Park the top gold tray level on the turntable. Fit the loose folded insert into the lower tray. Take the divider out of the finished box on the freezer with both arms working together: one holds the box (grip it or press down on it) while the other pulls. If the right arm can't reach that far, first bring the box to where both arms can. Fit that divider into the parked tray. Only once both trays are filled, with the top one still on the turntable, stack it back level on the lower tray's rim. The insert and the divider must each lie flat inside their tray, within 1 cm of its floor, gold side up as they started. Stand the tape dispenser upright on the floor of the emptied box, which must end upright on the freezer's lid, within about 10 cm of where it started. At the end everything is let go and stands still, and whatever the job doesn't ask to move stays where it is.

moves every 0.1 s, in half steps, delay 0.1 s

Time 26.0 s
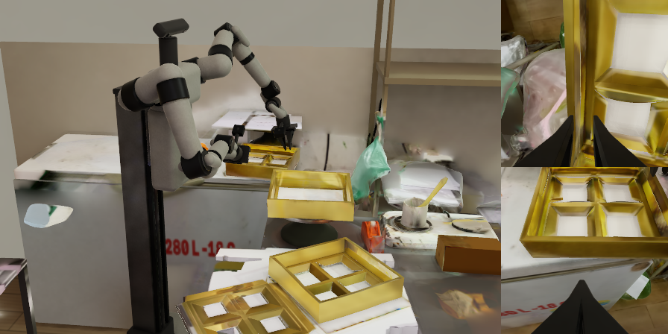C520 R494681781522550584597500474000e462643659 L541685818519598495405520524017e480568810

R498514588514498497500e479542576 L506498500
R498508565509498497500e478532557 L505498502
R499498537506500500500 L504498501
R507494514 L504498501
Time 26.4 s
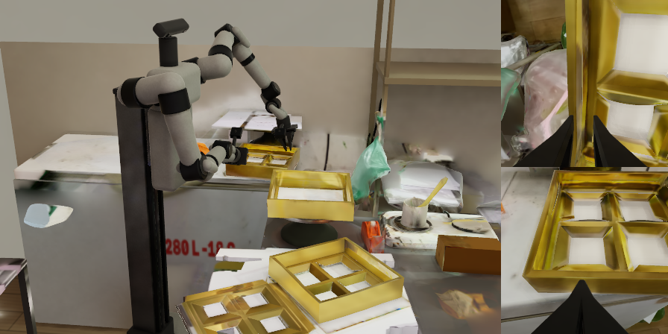C520 R492686794521545587597501476000e459649670 L542685818520598495405520524017e480569811

R506490504
R506490504
R506492504
R506492504
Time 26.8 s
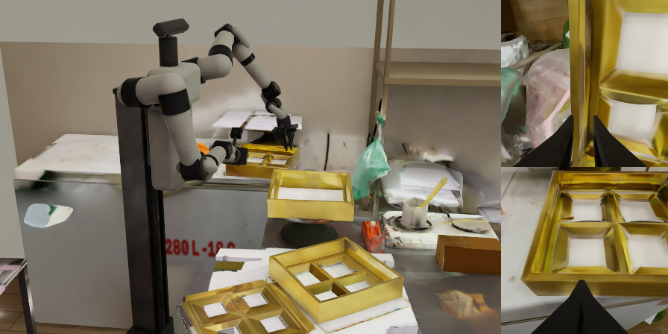C520 R493685794522545587597501475000e459649671 L542685818520598495405521524017e480569811

R505494502
R503496501
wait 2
R510508516 L494518500498502494500
R521518528 L487534500495502487500
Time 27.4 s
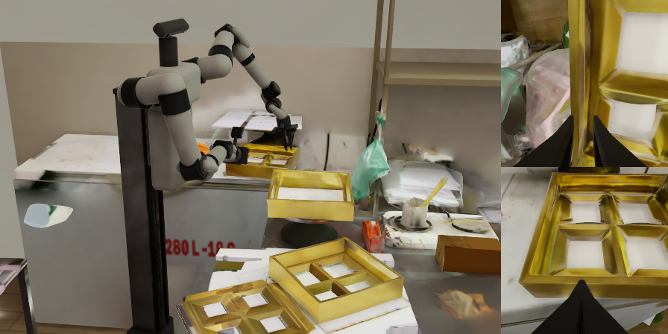C520 R494685795522544587597500476000e459649673 L543685818523597494406524525017e480570811

R523524528500502500500 L485546499496500489500
R516522522 L480550499499500496500
R507522512 L499534496
R503524503 L507522502
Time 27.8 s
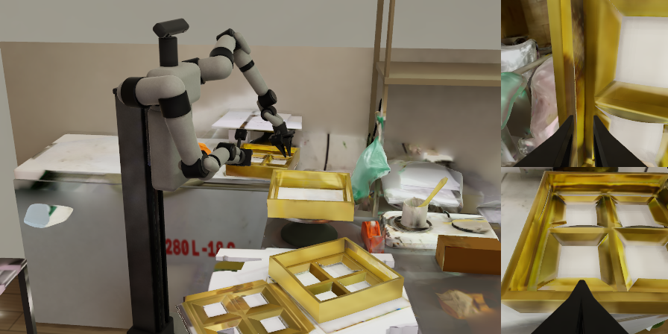C520 R497689800522544587597500475000e460650678 L541693818528596492408529525017e482574811

R500522500 L513514502
R500524500 L517510500
R500516500e489508504 L508516499
R498516494e489508500 L503522501
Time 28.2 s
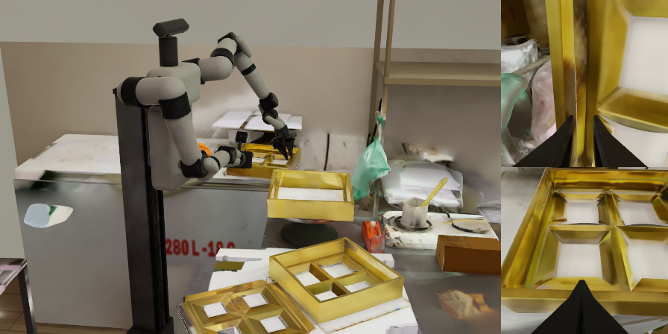C520 R498691801523542588597500475000e459650679 L544695817529595492408530525017e483578812

R496510495 L497526503
R494508496 L495524504
R496508495 L497514503
R496508495 L499506503
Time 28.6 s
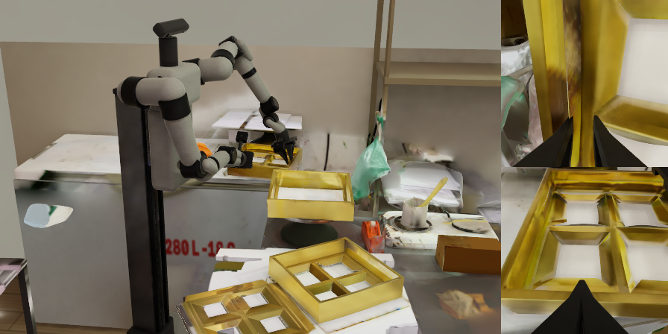C520 R498691801523542588597500475000e458651680 L543700817528596491408529525017e484580812

R497508497 L499502504
R497508497 L499502504
R497506497 L499502504
R497504499 L499502504
R499504498
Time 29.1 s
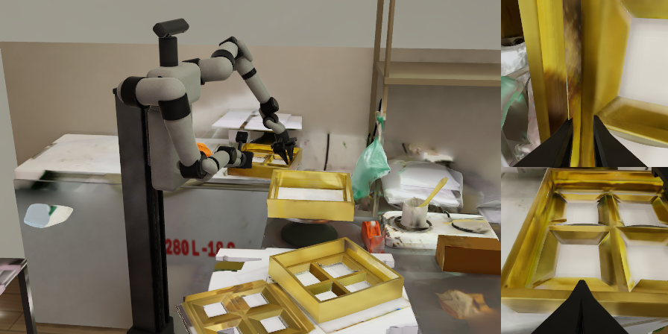C520 R498691801523542588597500475000e458651680 L543700817528596492408529525017e484581812

R499504498
R499504498
R499504498
hold
R499504498
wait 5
L500500500500500500483
L500500500500500500483
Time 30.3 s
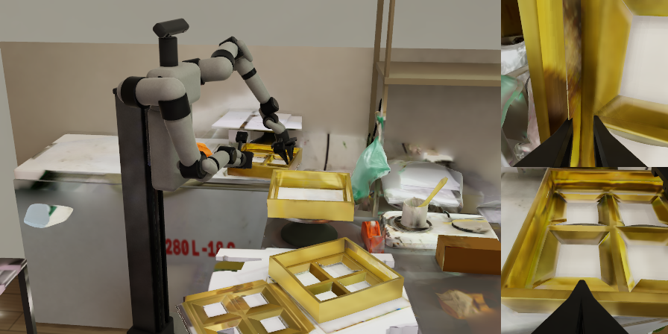C520 R498691801523542588597500475000e458651680 L544699817529595492408530525007e484581812

L496502499498500501493
L494502500
L494502502
L494502502
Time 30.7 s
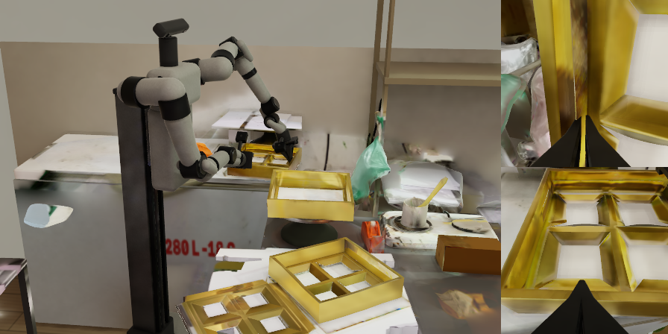C520 R498691801523542588597500475000e458651680 L545699818529595492408530525003e484581812

hold
hold
L496484499
L496466499
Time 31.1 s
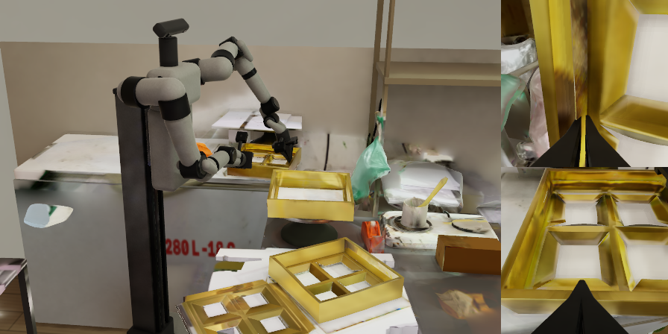C520 R498691801523542588597500475000e458651680 L544699818529595492408530525003e483579812

L497448503
L497444499
L497442499
L497442499
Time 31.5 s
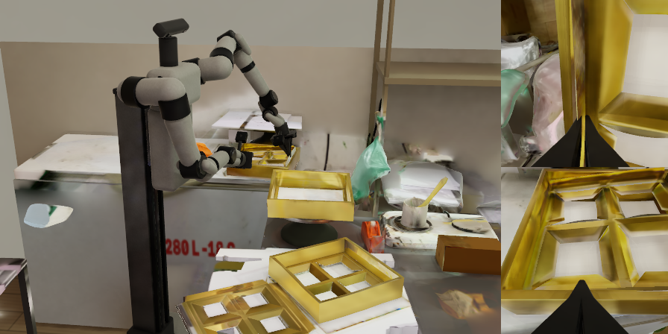C520 R497691801523542588597500475000e458651680 L543690819529595492408530524002e481573811

L497450499
L499456498
L503472497
L504484494
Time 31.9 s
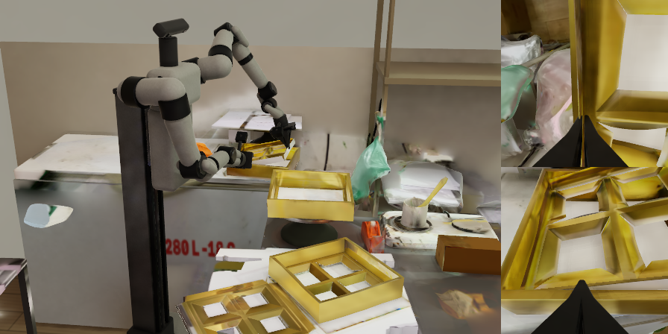C520 R497691801523542588597500475000e458651680 L542683819528596493408529525001e479567810

L505492492
L505492492
L505492492
L505492492
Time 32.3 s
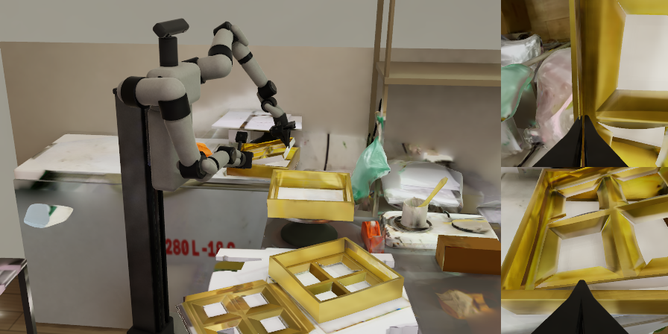C520 R497691801523542588597500475000e458651680 L541683819528596493408529525001e479566810

L506494493
L506496498
L504498499
hold
L519484493
L536472489
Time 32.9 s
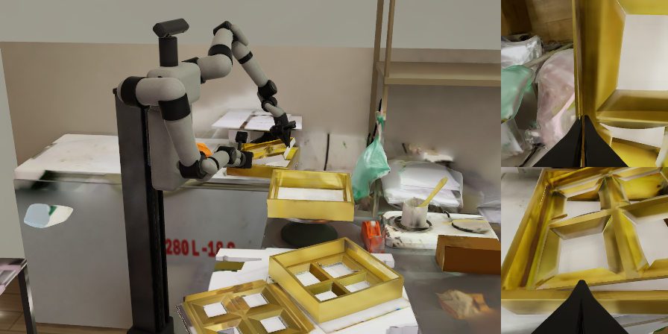C520 R497691801523542588597500475000e458651680 L542682818527596492407528524001e479566810

L566464482
L582468479
L588474474
L590478473
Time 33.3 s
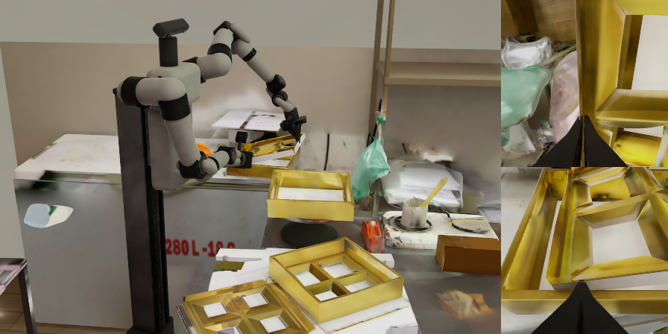C520 R497691801523542588597500475000e458651680 L556675814527596492408529526001e481568810

L594474472
L594474472
L576472464501498504499
L561466452503498509499
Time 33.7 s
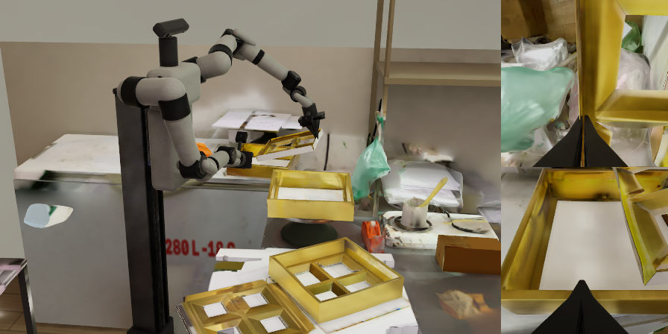C520 R497691801523542588597500475000e458651680 L573668808526596493407527525001e485574811

L536456436505500513499
L521450424504500516499
R497482486 L510450400505498519499
R492464473 L512450383505496519499
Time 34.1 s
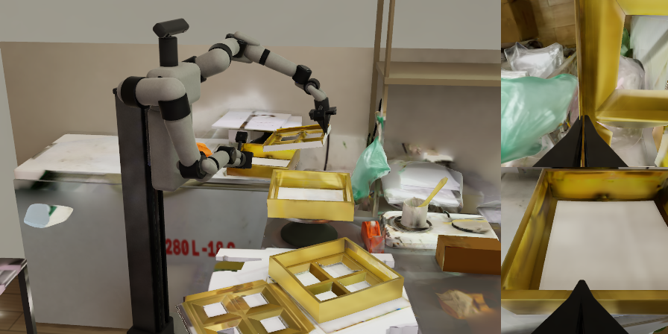C520 R497691800522543587597500475000e458651677 L578659795514599497404514524001e489578810

R491454452498502501500 L513462361500496513499
R493440445497502499500 L517474360498494507499
R488438421494500500500 L516482358500492506499
R483446400490498502500 L517480355499490504499
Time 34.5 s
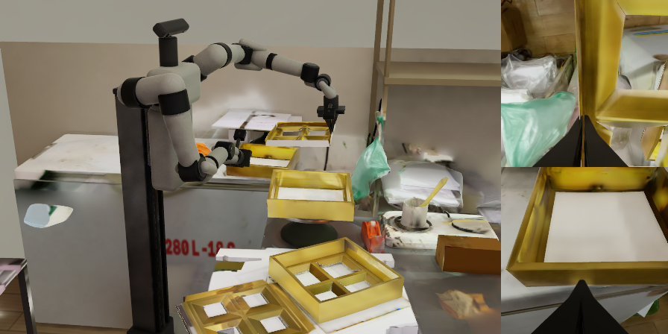C520 R495684786522549584597500474000e458648665 L580653770505600500402505519001e496587805

R481448385488498502500e485466395 L516478347497492503499
R481448379486500503500e477458396 L513482348498494505499
R481446379487498505500 L511486349498494505499
R483448378484496504500 L511486355497492503499e557498398
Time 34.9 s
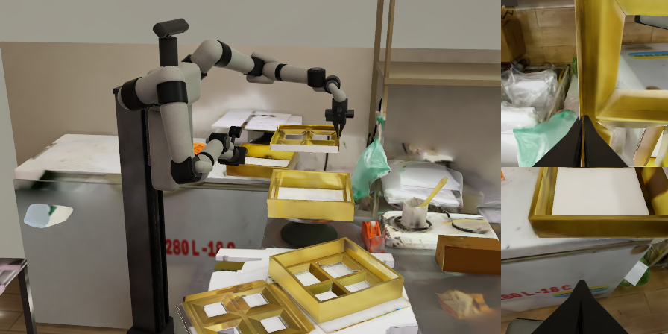C520 R490678761520560577597500475000e455639645 L582650742501600501401501514001e508595791

R487448377484496504500 L507490350497494503499e550486392
R485448378482496504500 L508488352
R487454377481496505500 L503490352499496496499
R491454378480494503500 L493500352
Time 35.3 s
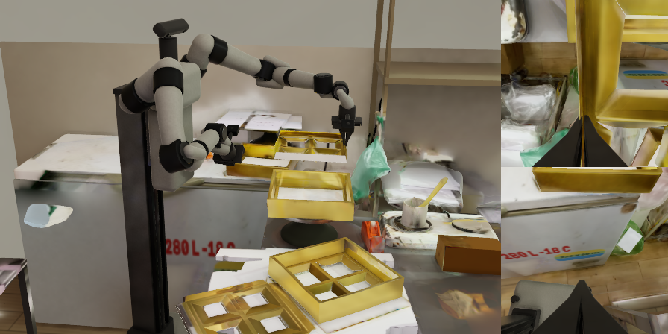C520 R487671735516572568597500477000e449619626 L584648715500600500401500510001e516594770

R493456377478492504500 L484514351e516488370
R493456377476492504500e447338455 L482516353e506482366
R496454378477492502500e437334474 L491506365
R495454381477490502500 L492502373
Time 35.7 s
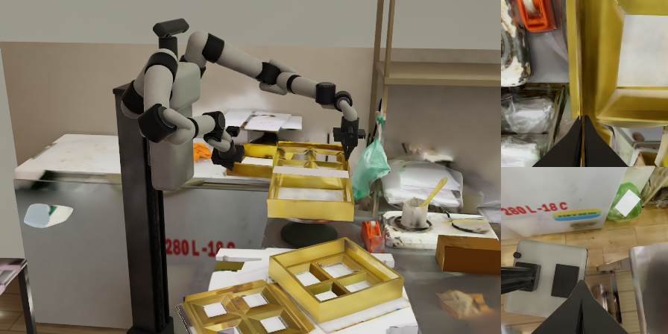C520 R487665707511584553598500480000e438593617 L580652688498600501401498510001e518593748

R495458381475490503500 L493504405
R493460383475490503500 L492506433e480480422
R492460386475490503500e419406530 L498502465e485474454
R492462384475490503500e426420536 L505496490
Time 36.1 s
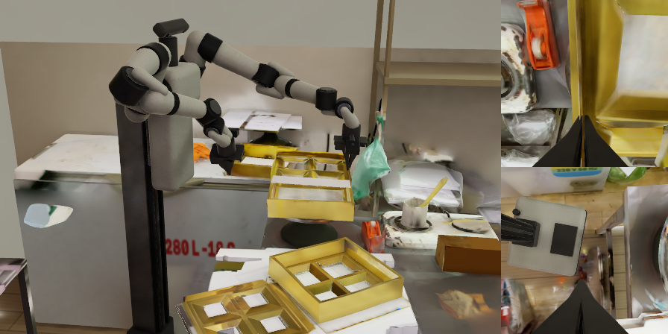C520 R485659681504593537599502485000e422571618 L579653675498600500400498509001e516591733

R502462389477490500500 L502498495
R503464403479490501500 L504500499
R497476439486490503500 L504502499
R498484465492492501500 L504502499e493484488
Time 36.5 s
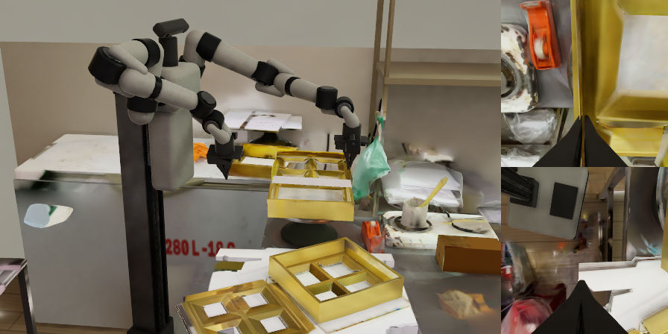C520 R484654658501598521599502487000e411561623 L579653675499600500400499509001e515589731

R501490496498492501500 Le493484488
R502494510500492500500e505490507 L501496497
R501494519502492499500e506492504 L501496497
R503496525504492499500
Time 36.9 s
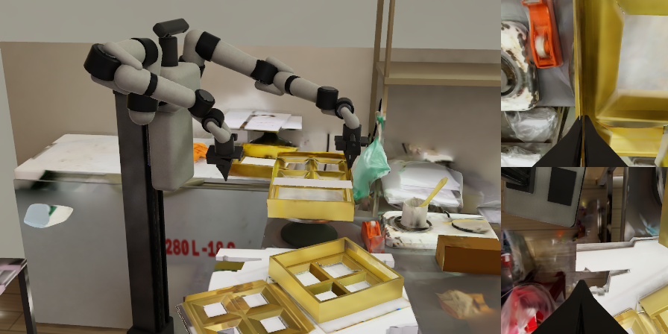C520 R484653653501599517599502486000e409560624 L579653674500600501400500510001e515588730

R500498530506492500500
R502496529506492500500
R501498519504494499500
R500498511
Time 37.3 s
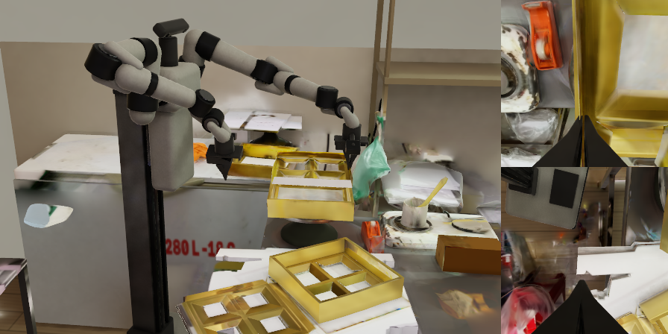C520 R484653656500598519599502489000e409560624 L579652674500600500400500510001e515588730

R500500506
hold
hold
hold
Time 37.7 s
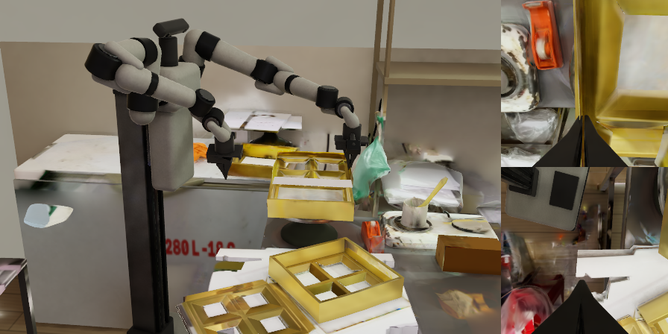C520 R484653657501598520599501490000e409560624 L580653674500600500400500509001e515588732

L502496499492500496499
L502490499485502488499
L504488505484500485499
L508496516486498486499
L502518518492496495499
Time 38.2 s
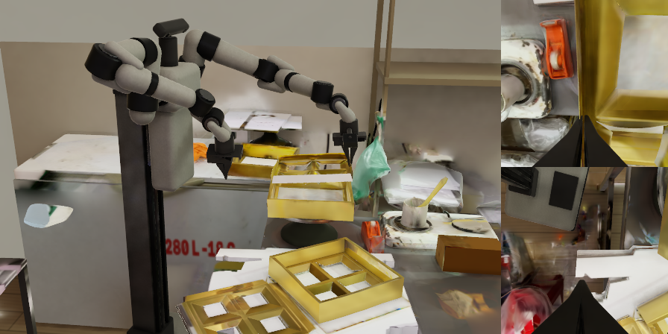C520 R484653657501598520599501490000e409560624 L580649672510599489401511512001e517589739

L499530520
L495526521
L494514525
L497514522506498498499
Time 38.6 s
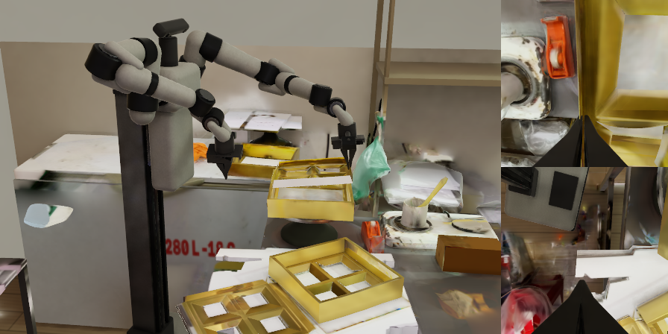C520 R484653657501598520599501490000e409560624 L579653675510599487401511511001e518592743

L499522515510498498499
L499526503515498499499
L499524496516496498499
L486518490511498500499
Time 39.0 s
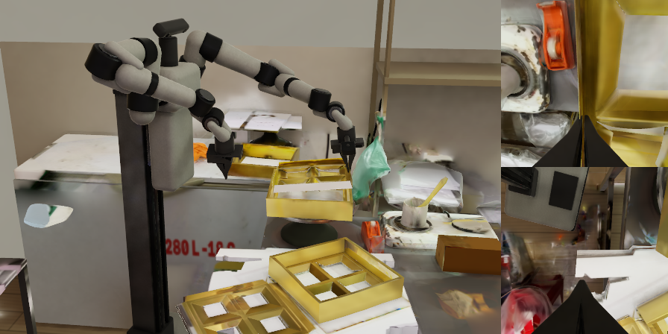C520 R484653657501598520599501490000e409560624 L580658678512599497401513510001e517592742

L478508487
L488512496503498508499
L493522498502500512499
L497528499503500514499
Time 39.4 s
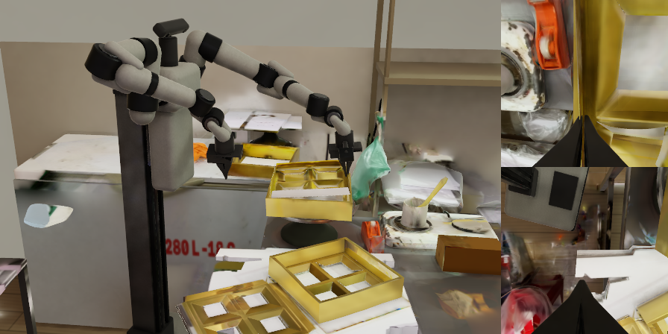C520 R484653657501598520599501490000e409560624 L578660676509600500401509510001e517593738

L499528498500500513499
L492520496499500509499
L490512497
L493504498
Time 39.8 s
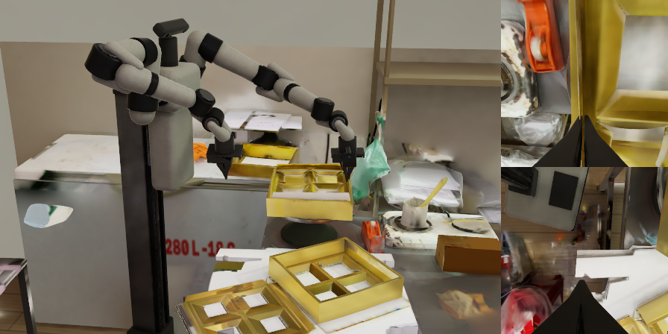C520 R484653657501598520599501490000e409560624 L579663676505600500401505510001e516594735

L496504499
L494504500
L493502498
L496502501
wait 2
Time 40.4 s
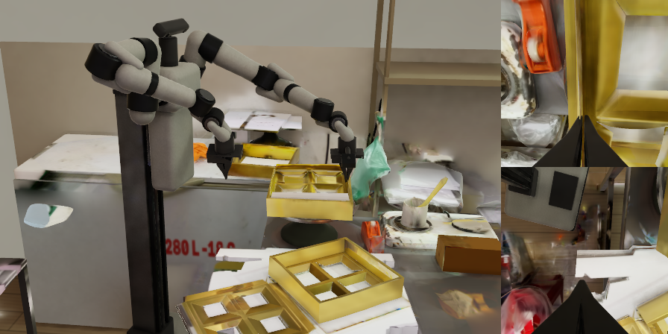C520 R484653657501598520599501490000e409560624 L578664676504600500401504510001e516594735

hold
L500514500501500497499
L500530500501500496499
L500538500500500494499
L500534500499500492499
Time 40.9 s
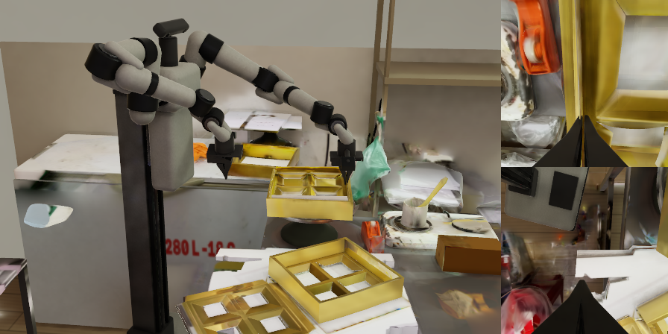C520 R484653657501598520599501490000e409560624 L578668677505600500401505510001e516596735

L502516499500500494499
L504504501
L506502504
L506500504
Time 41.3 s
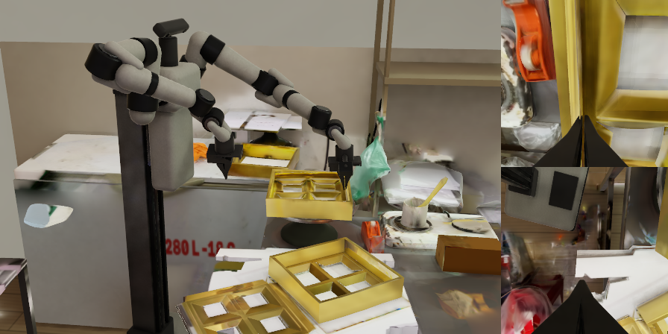C520 R484653657501598520599501490000e409560624 L577670675507600498401507511001e516598735

L506500504
L506502504
L503500503
hold
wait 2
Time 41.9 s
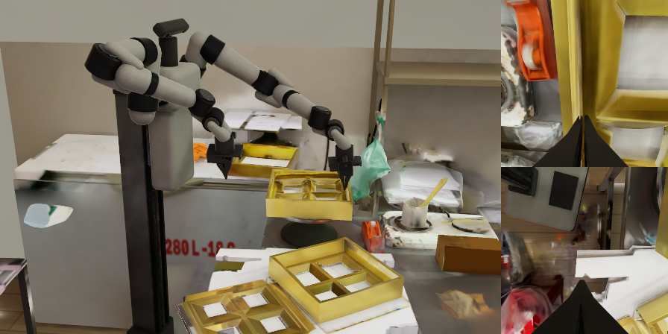C520 R484653657501598520599501490000e409560624 L578670675508600499401508510001e516598736

hold
R500500500500500500535 L499496503500500500514
R500500500500500500535 L496492501500500500508
R500500500500500500527 L498472501500500500506
R500500500500500500508 L499452498
R519502512 L514434503499504503500
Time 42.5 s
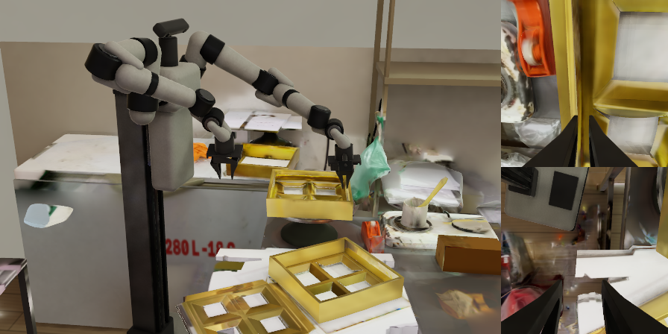C520 R484653657501598520599501490034e412560624 L578667676509600499401509510009e516596736

R537504525 L524432513500506506500
R563510545499500503500e600504489 L535430521502508510500
R576516557e625510493 L545426530502508512500
R596514571496498501500 L536438523501506508500
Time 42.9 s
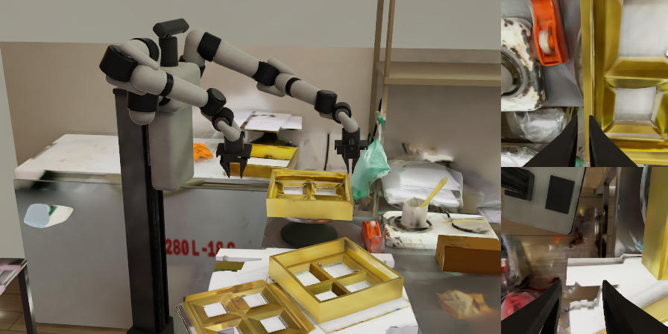C520 R496655663501598519599502489035e425562623 L585654682503600501401503514009e516589736

R602514580 L519452506498508507500
R588520572499498503500 L501476491498508507500
R573520565 L495492491e492484477
R553514547499500503500 L493500494e492486484
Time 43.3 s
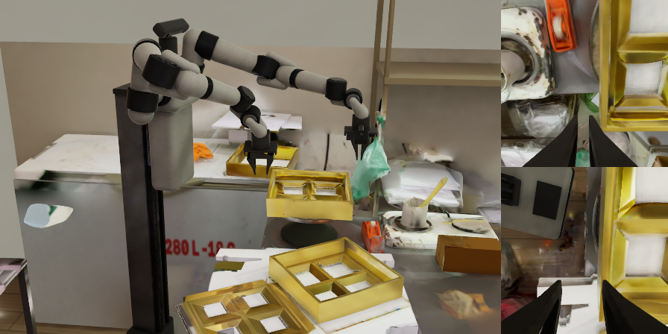C520 R515657677501599517600501491035e448567624 L588648684500600500401500516009e516584734

R538510535 L495494491
R515508518 L495494487
R502504506 L496498489
R495502498 L497500492
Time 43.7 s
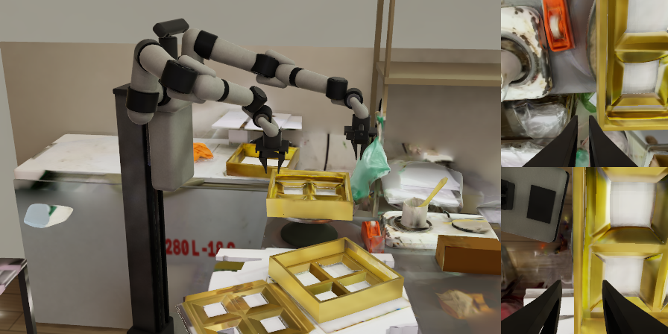C520 R520658681501599516600500491035e456570627 L588648683499600500401499516009e515583733

R495502498 L498500494
R495502498
R495502498
hold
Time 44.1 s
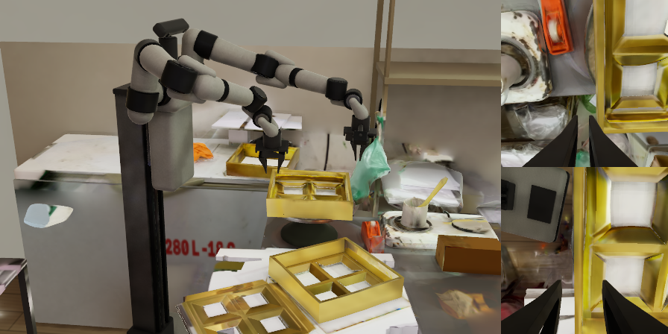C520 R520658681501599516600501491035e456571627 L587648683499600500401499517009e515583732

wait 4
R499518503
R497534503
R497548503
R499552504
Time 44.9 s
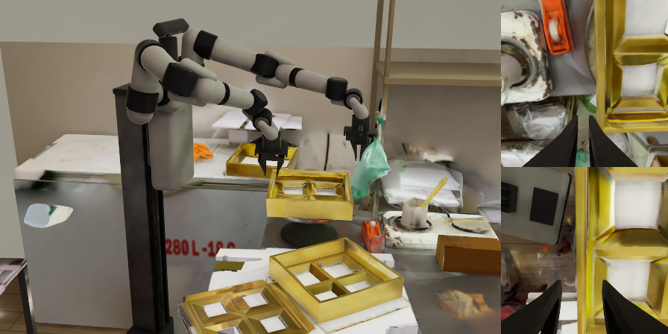C520 R519662682500598518599502490035e458573627 L588648683499600500401499517009e515583732

R499548503
R501540502
R503522501
R504510499
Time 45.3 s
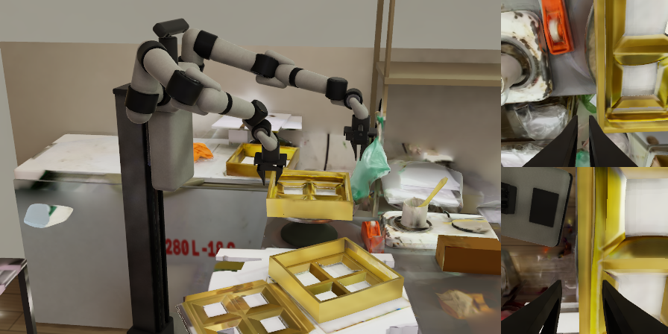C520 R518670683499598518599503490035e460578627 L588648683499600500401499517009e515583732

R506502498
R506502498
R508500497
R508500497
hold
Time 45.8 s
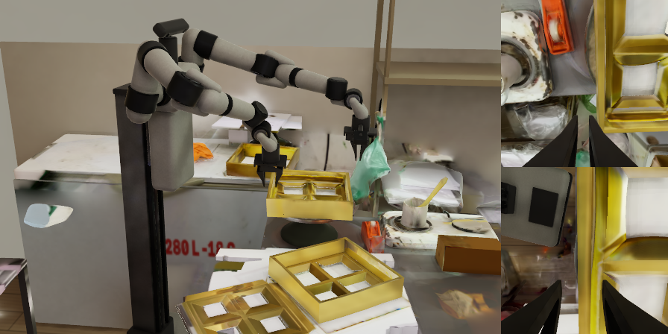C520 R519670683500598518599502490035e460578627 L588648683499600500401499517009e515583732

hold
hold
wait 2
R500500500500500500465
R500500500500500500465
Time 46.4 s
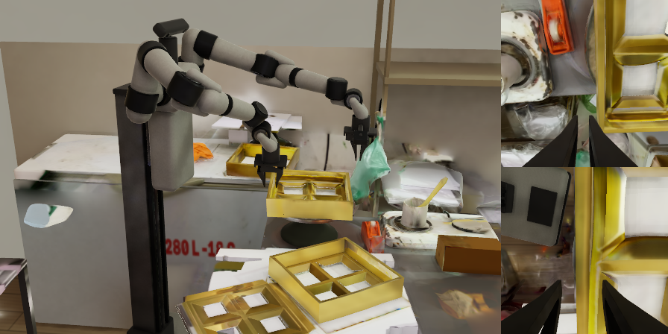C520 R519670683500599517599502490021e460578627 L588648683499600500401499517009e515583732

R500500500500500500480
R500500500500500500494
R500500500500500500494
R500500500500500500494
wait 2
R501482496500502500494
R503464490500504500494
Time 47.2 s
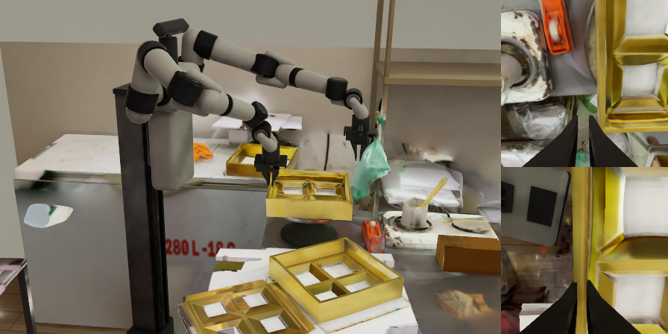C520 R519670682500599517599501490008e460578627 L588648683499600500401499517009e515583732

R511466471500514500494
R517478453501524502494
R527492422501538502494
R534498402501546502494
